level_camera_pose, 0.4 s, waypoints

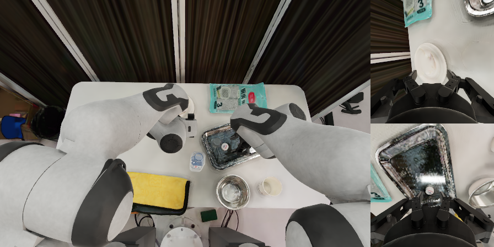R 215 828 253, -34 94 0, 0 0 -100, 48. L -39 837 390, 0 77 64, 0 64 -77, 84. Camera 896, 1 92 39, 100 -1 0
R554707313466594500500500400048 L490709348500577564500564423084

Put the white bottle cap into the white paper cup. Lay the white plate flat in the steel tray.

R552710314466594500500500400048 L490712348500577564500564423085
